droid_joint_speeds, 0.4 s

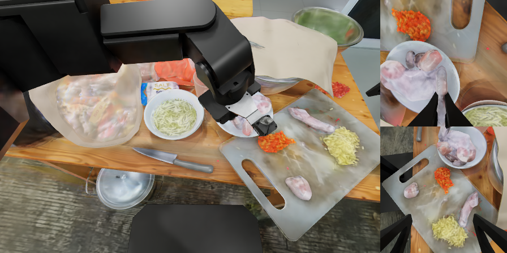R joints -13 78 9 -110 -92 60 70, 392 -312 190, 9 55 -83, 99 -14 1, 83. L joints 75 -12 -86 100 51 -56 -66, 439 -70 103, 8 -29 -95, -53 80 -29, 7. Torso joints 120. Base. Camera 218 25 429, 50 0 -87, 1 -100 0

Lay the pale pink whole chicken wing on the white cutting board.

[-0.53, -0.28, 0.56, -0.01, 0.08, -0.09, 0.08, 0.18, 0.01, 0.29, 0.03, 0.05, -0.08, -0.19, 0.14, 1.00, 0.000, 0.000, 0.000, 0.002]
